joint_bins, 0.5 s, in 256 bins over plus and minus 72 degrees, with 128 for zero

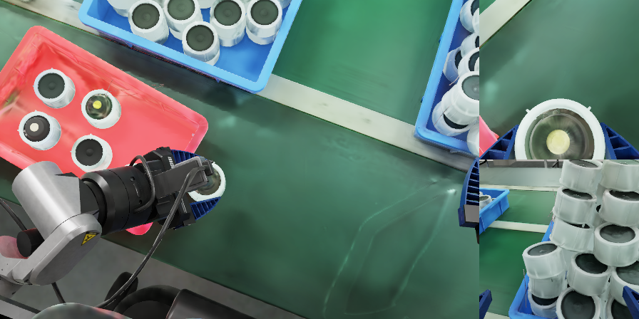R joints 11 -16 -24 -120 112 -48 48, 431 -311 237, 92 28 -29, 28 -96 -5, 102. L joints 18 28 -13 -137 -143 -65 -62, 270 106 115, 45 -51 -73, -75 -66 0, 62. Camera 183 12 1047, 15 6 -99, 36 -93 0

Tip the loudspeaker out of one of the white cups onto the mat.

128 128 128 128 128 128 128 255 93 118 89 159 126 121 155 114
